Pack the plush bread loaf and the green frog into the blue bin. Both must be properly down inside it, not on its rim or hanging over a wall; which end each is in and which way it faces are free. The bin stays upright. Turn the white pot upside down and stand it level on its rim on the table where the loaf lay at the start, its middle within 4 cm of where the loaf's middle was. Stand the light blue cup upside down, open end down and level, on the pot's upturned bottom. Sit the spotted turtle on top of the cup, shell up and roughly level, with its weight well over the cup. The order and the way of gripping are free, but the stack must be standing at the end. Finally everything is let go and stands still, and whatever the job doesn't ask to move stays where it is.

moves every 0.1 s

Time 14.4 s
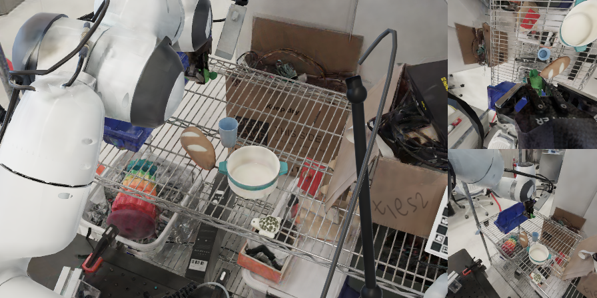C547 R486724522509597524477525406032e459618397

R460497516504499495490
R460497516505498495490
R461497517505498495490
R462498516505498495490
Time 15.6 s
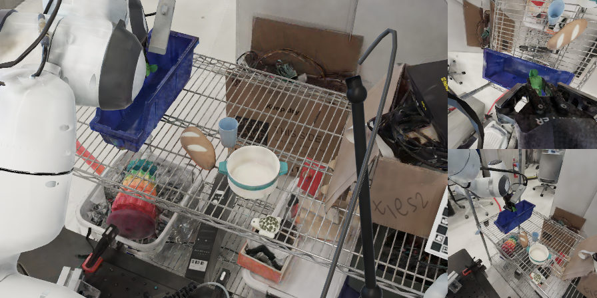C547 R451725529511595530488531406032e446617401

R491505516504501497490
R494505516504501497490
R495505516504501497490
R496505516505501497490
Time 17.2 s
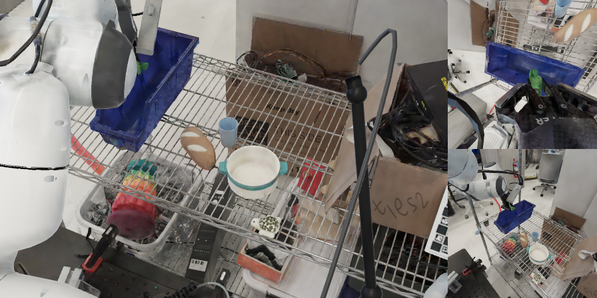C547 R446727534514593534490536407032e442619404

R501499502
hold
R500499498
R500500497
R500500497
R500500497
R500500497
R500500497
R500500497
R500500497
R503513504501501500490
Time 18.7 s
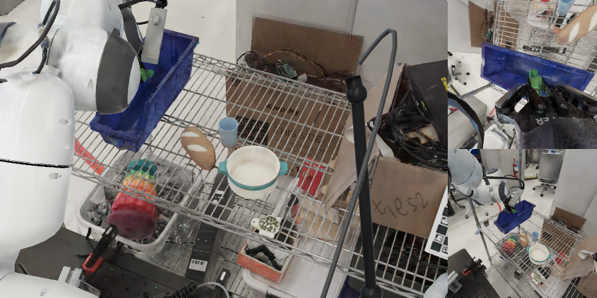C547 R448736536516593534489536407032e443626407

R506541530503501500490
R507542532503501500490
R507540532503500500490
R507538531503500499490
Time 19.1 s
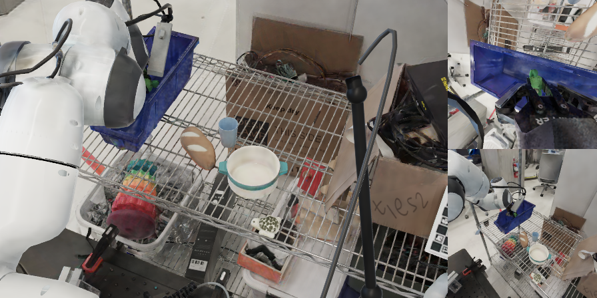C547 R450748541516593535487537408032e443638412

R505528526503500499490
R505524524
R504520522
R505517520
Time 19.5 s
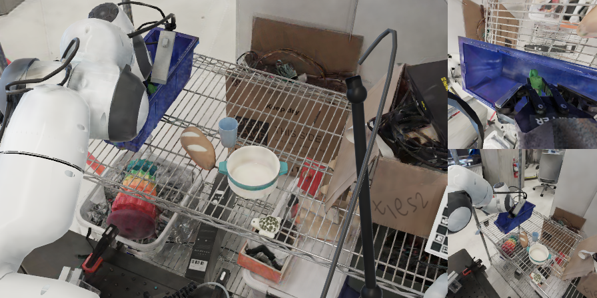C547 R451755544516592536487538408032e443646415

R505516518
R505515515
R504513513
R504512512
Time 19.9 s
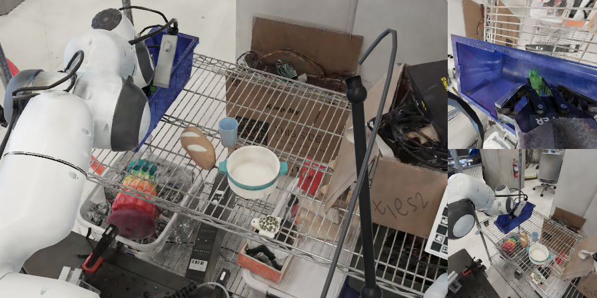C547 R452760548516591537486539409032e443653416

R503510511
R503510510
R503509508
R503507506
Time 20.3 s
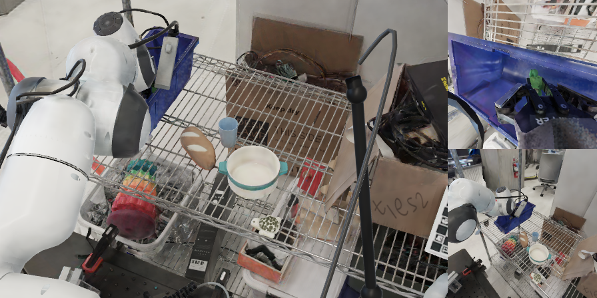C547 R453762549517591538487540409032e443657417

R502504505
R502503504
R501502503
R500501503
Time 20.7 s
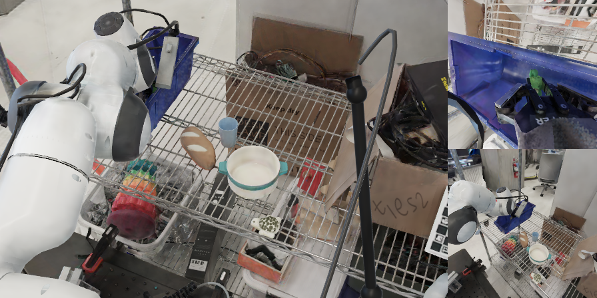C547 R453763550517591537488540409032e442659417

R499501502
R499501501
hold
hold
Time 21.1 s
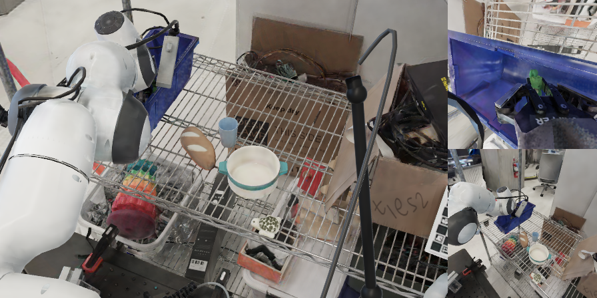C547 R453763551517591537488539409032e442661417

hold
R500500499500500501525
R500500499500500501525
R500500499500500500525
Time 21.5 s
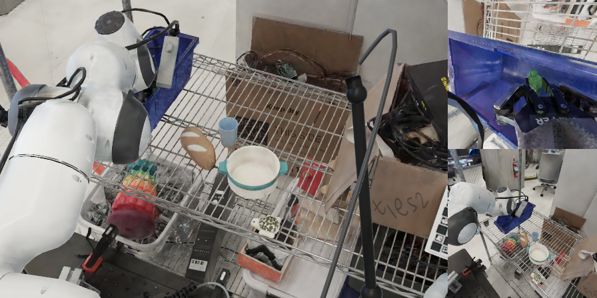C547 R453763551517591537488539409044e442661417

R500500499500500500517
R500500499500500500508
hold
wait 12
R496479490
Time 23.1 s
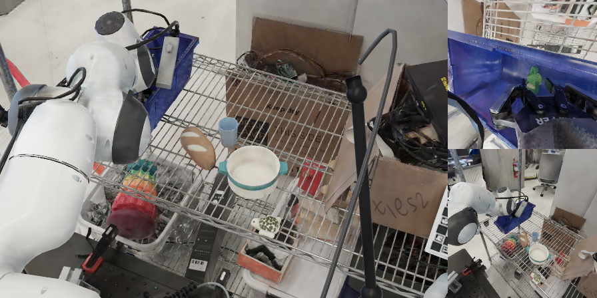C547 R453764550517592537488539409057e442659417

R491460479
R488442469
R487431460
R488428452
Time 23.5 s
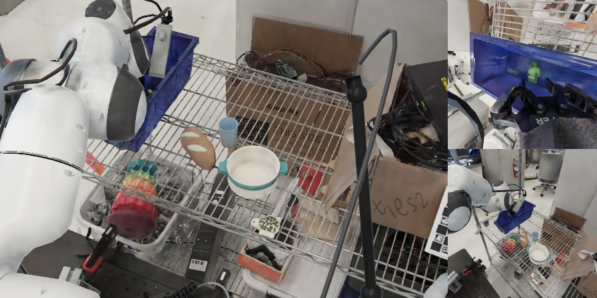C547 R449749547516591538489540409057e442644414

R489430447
R501438443500506503520
R513446440501511506520
R525460442502514508517
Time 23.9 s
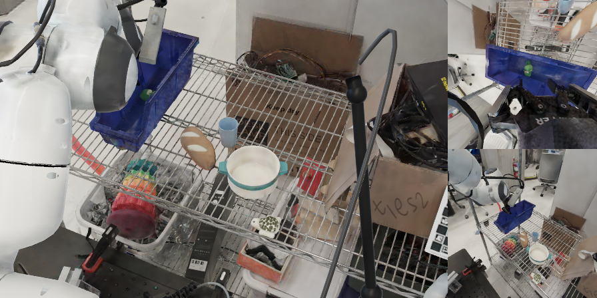C547 R449731535516591538484540410073e443622405

R531472445503515509508
R530480450503516510500
R528487454504516510500
R527491456504516510500
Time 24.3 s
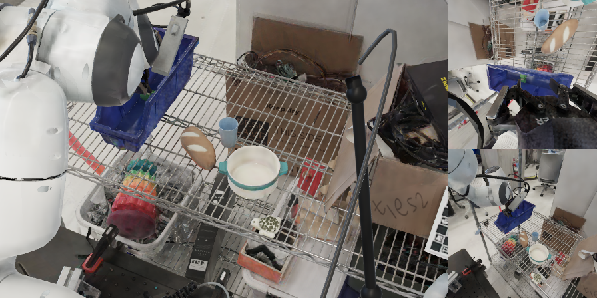C547 R458726523515591538471540413077e447611397

R526493458504516510500
R528494458505516510500
R529493459505517510500
R529493460505517510500
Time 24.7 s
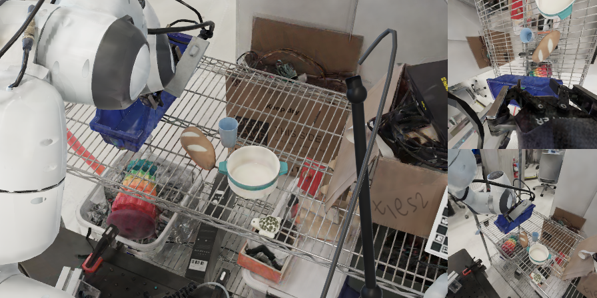C547 R467726511512591539456540420077e450605390

R529495461505517510500
R529497462505517511500
R527499466505516510500
R524509470505517510500
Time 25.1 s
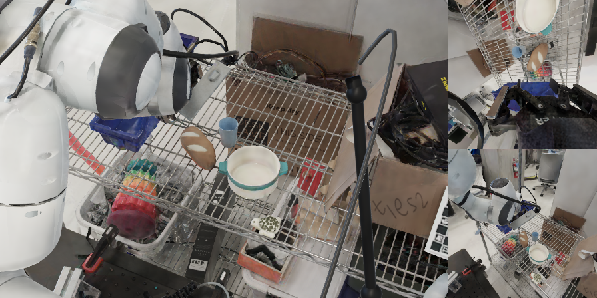C547 R478727498509591541439537430077e454601383

R521518475505517509500
R516522480505516509500
R514529486505516509500
R515536490506516509500
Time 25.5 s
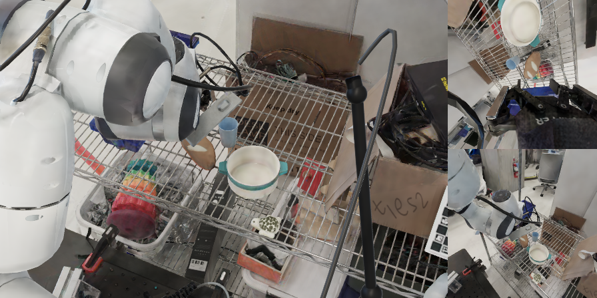C547 R482734489508590542427534441077e458602382

R516539493506516508500
R514532497505513507500
R514529500504511506500
R514523502504510505500
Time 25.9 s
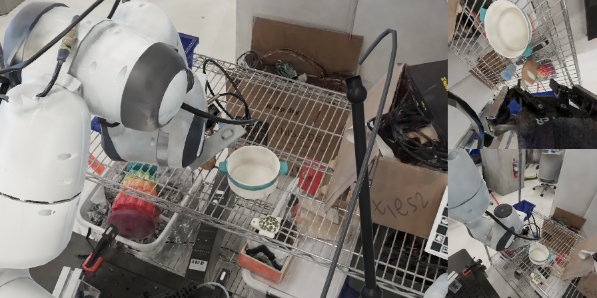C547 R484745485506590544419531449077e462607386

R513520503504510504500
R512518504504509504500
R511516505503508503500
R511513505503508503500
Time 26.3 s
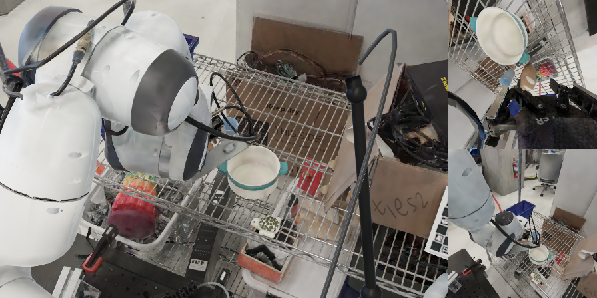C547 R485750484506589545416528454077e465610388

R512511506503507502500
R512510506503507502500
R512510506503507502500
R512511506503506502500
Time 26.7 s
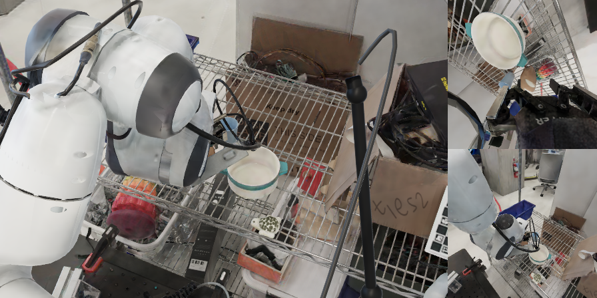C547 R486752483506589545414527458077e466612388

R511508507502505501500
R511506508502505501500
R510503509502504501500
R510502510502504500500
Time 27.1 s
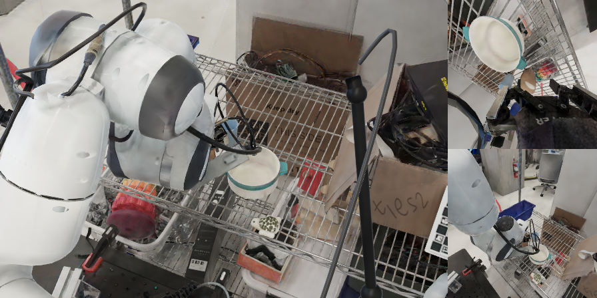C547 R486754482505589545413526459077e467613389

R510502510502504500500
R509502510502504500500
R508502509502503500500
R505502506
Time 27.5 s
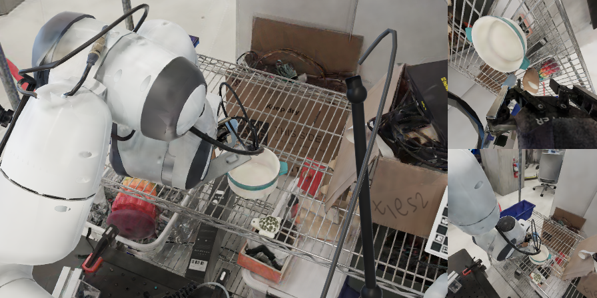C547 R488754484506588547412527462077e467614389

R502502504
hold
hold
hold
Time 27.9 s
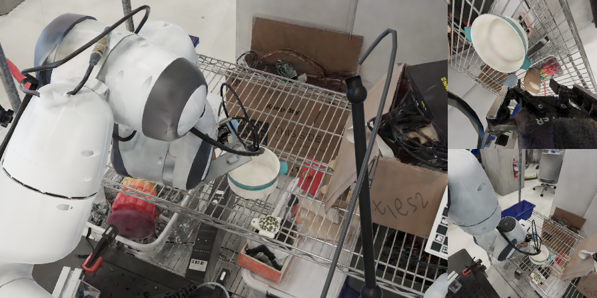C547 R489754485507588547411527462077e467615390

hold
R500499498
R501499498
R500499498
R500499498
R500499499
R499499499
R500508503500498500500
R501516507
R502523510500496500500
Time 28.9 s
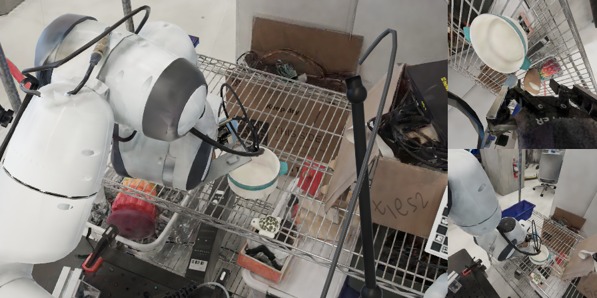C547 R489755485507588547411527462077e467616391

R502521510500496500500
R503521511500496499500
R502519511501495499500
R502517511501495499500
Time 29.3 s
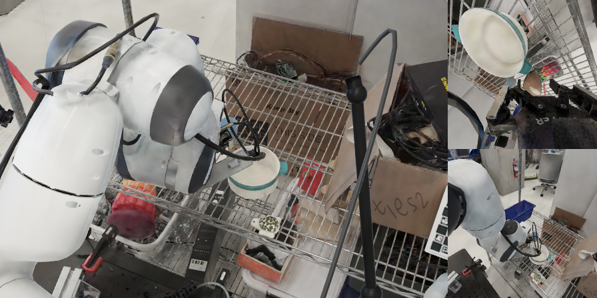C547 R489760487506588546411526462077e469619393

R502516511501495499500
R502514510501495499500
R502513510501495499500
R502513509501495499500
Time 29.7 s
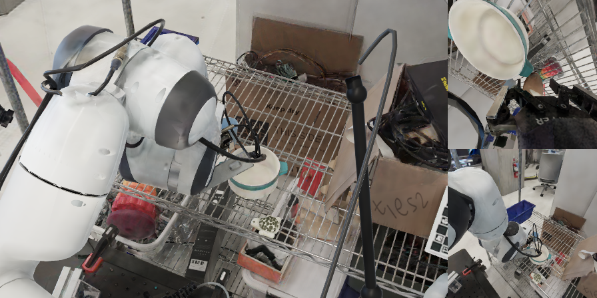C547 R489764489505588547412526461077e470623395

R502512509501495499500
R502510507501495499500
R501507506501495499500
R501505505501496499500
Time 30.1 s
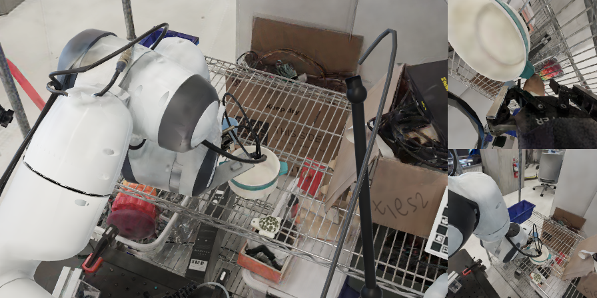C547 R489765490505588547412526460077e471625396

R501504504501496499500
R501503503501496499500
R501503503501496499500
R501503503500497499500
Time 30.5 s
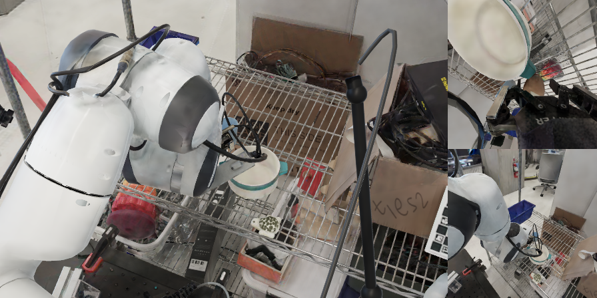C547 R490766490505588547413527458077e471626396

R501503502
R500502502
R499500501
hold
